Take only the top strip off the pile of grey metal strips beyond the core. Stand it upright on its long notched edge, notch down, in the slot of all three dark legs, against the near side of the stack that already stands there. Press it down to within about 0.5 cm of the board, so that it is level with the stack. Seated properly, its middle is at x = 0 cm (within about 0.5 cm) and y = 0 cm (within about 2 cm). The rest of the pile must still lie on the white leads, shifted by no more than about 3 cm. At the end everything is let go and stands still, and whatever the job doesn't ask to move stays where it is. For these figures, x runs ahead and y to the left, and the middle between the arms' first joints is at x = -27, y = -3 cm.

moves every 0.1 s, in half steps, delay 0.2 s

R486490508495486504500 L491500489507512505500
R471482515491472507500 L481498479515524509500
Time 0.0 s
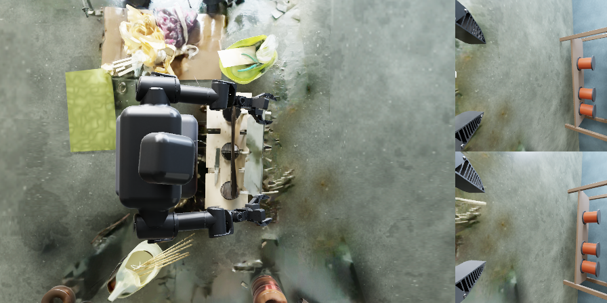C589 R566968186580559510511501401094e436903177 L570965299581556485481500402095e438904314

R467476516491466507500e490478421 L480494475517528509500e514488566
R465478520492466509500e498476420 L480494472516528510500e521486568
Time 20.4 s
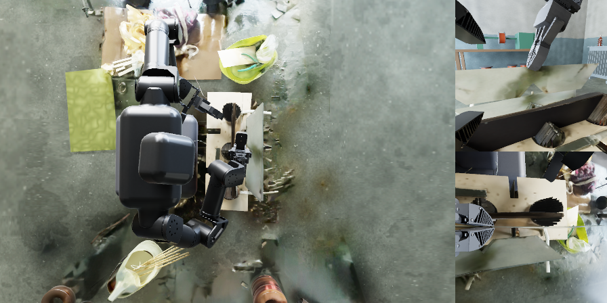C589 R524955260504592539600499493001e480893171 L508954289583524449480597513095e445870367

R486502496 L485500520503500507500
R487504493502498499499 L493502508
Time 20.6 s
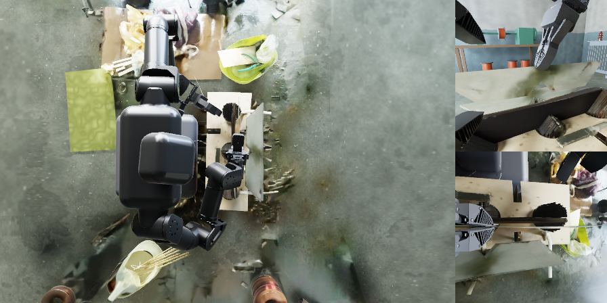C589 R521956258503592538600499495001e479894169 L505954293582528450476596515095e444866370

R485504491502496499499 L496504501
R483504491 L496504501
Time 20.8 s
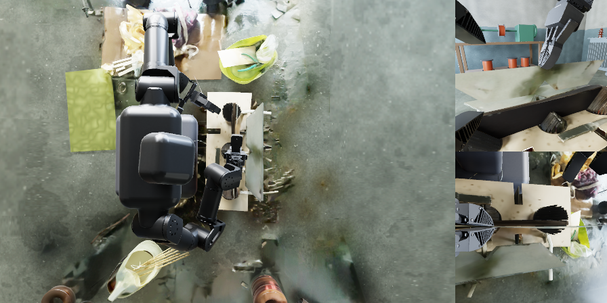C589 R519957258503592539600499495001e478894168 L504953295581530450475595516095e444864371

R485502494 L496504501
R485502494500496500499
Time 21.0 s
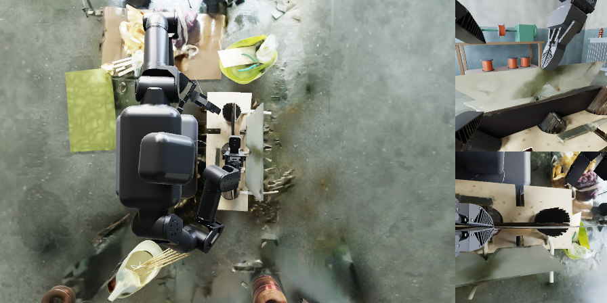C589 R518957257503592539600499496001e477894166 L504953295581530450475595516095e444864371

R488504494
R488502494
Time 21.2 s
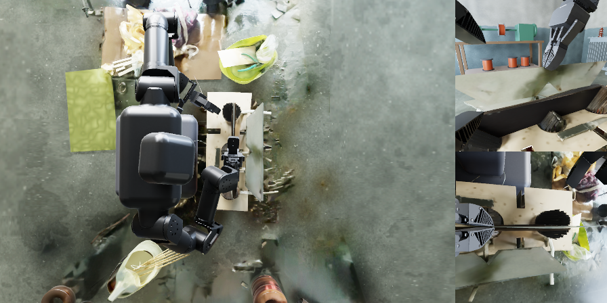C589 R516958256502592539600499497001e476894165 L503954295581531450474595516095e444864371

R489502496
R496500498
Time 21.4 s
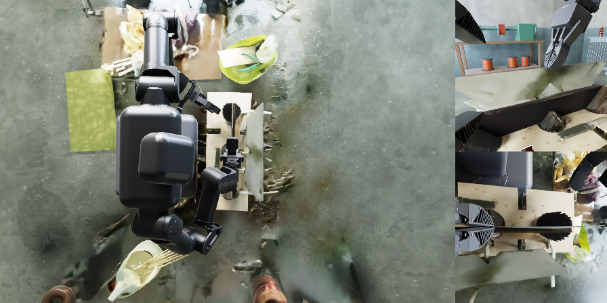C589 R515958255502592539600499498001e475894164 L503954295581531450474595516095e444864371

hold
Re491504502
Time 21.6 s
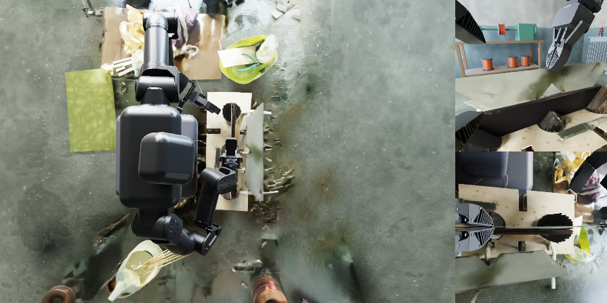C589 R514958255502592539600499498001e475894164 L503954295581531450474595516095e444864371

Re491504502
hold
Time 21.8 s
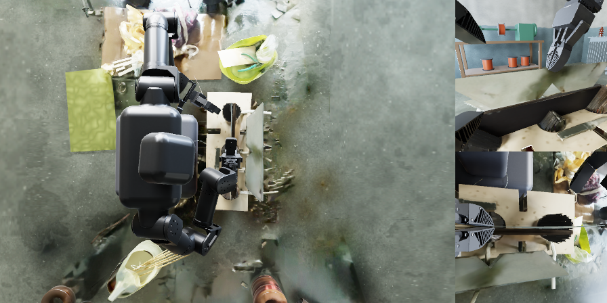C589 R514958255502592539600498498001e474894164 L503954295581531450474595516095e444864371

hold
hold
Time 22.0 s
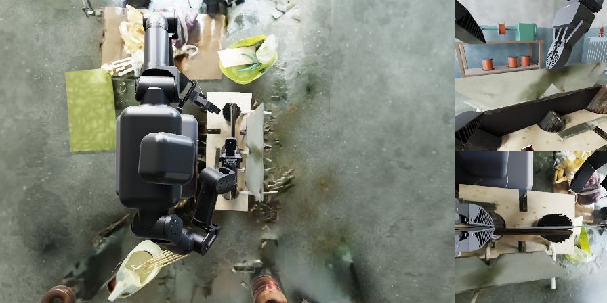C589 R514958255502592539600499498001e474894164 L503954295581531450474595516095e444864371

hold
hold
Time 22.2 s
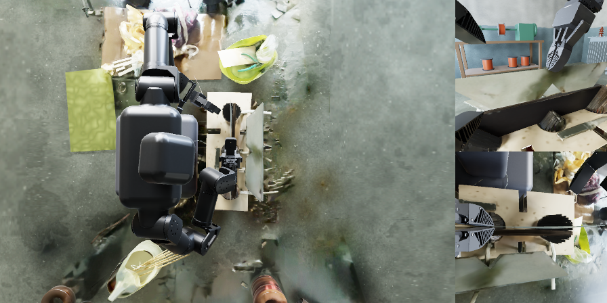C589 R514958255502592539600499498001e474894164 L503954295581531450474595516095e444864371

hold
hold
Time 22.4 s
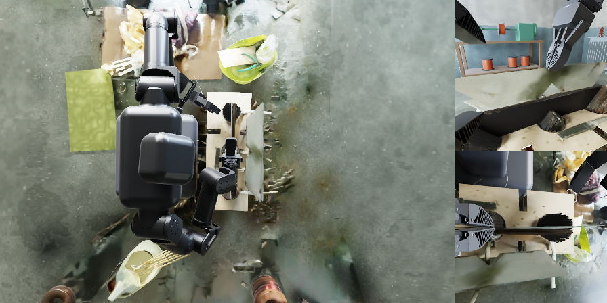C589 R515958255502592539600498498001e474894164 L503954295581531450474595516095e444864371

R500528500
R500554500
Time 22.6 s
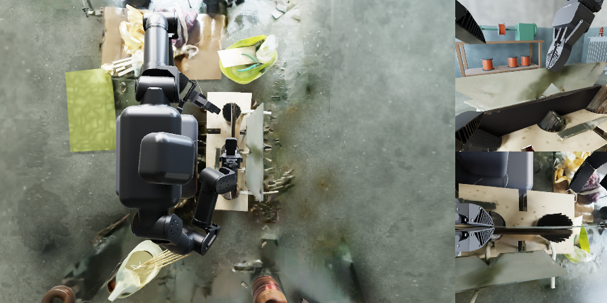C589 R514958255502592539600498498001e473894164 L503954295581531450474595516095e444864371

R499564496
R500554497
